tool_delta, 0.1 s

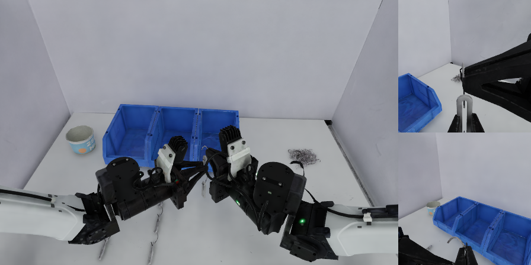R 32 408 405, -54 2 84, 84 -2 54, 3. L 11 448 405, 83 2 56, 56 0 -83, 12. Camera 706, 1 65 76, 100 -2 0

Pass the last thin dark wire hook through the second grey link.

R500500500500500500499 L497500499499499500496
